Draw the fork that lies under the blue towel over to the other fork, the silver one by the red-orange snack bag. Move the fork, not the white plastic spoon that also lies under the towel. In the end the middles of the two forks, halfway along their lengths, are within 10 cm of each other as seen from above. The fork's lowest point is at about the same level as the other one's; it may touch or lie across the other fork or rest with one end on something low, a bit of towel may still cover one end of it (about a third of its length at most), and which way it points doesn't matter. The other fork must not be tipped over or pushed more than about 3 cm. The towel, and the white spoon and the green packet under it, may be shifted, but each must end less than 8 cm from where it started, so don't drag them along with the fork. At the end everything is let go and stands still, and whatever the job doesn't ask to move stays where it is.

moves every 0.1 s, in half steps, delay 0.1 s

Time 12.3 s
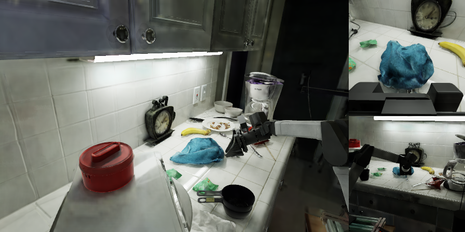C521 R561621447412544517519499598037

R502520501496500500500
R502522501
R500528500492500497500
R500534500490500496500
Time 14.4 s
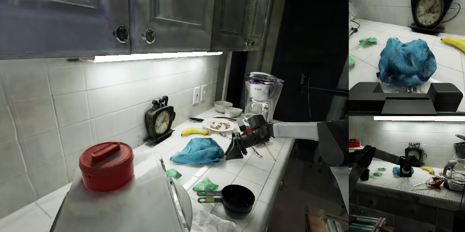C521 R562625447412546515518503598036

R500496504
R500496504502500501465
R500496504502500501464
R497496501502500501479
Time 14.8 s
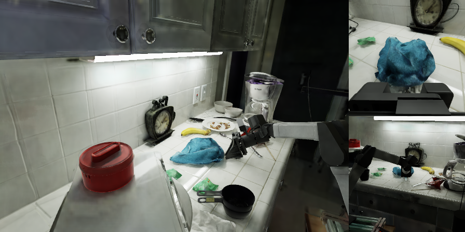C521 R562625448413546516519501598017

R497496501502500501489
R498496499502500501489
R498496499502500501489
R498496499
R498496499
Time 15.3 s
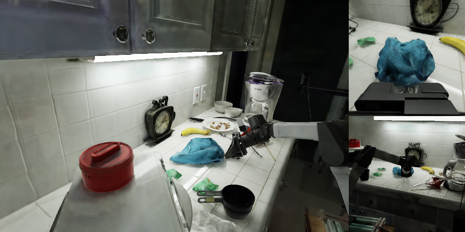C521 R562625448413546516519502598013

R498496499
R498496499
hold
hold
